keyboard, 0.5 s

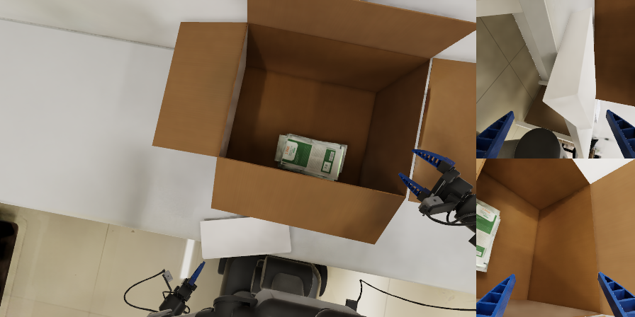R 462 943 59, -60 49 63, 6 -76 65, 90. L -178 1420 -333, 55 36 75, 22 -93 29, 100. Camera 1450, -2 100 8, 100 2 0

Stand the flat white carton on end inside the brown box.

L> d27 f7 w35 x9
